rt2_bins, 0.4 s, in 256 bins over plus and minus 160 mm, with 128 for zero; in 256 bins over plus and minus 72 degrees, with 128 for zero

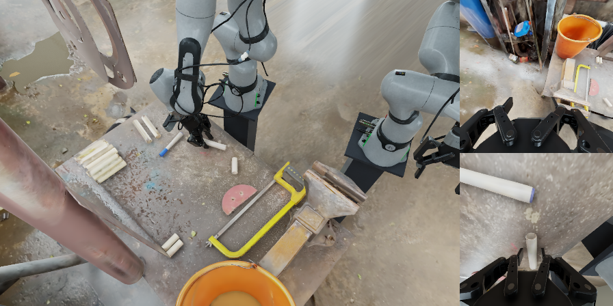R 261 -332 18, -5 47 -88, -100 -9 1, 46. L 348 358 396, 47 0 -88, -2 -100 -1, 90. Camera 876 62 1100, -47 -23 -85, -44 90 0

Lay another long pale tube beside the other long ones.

0 129 128 128 128 128 128 136 128 128 128 128 128 128 0
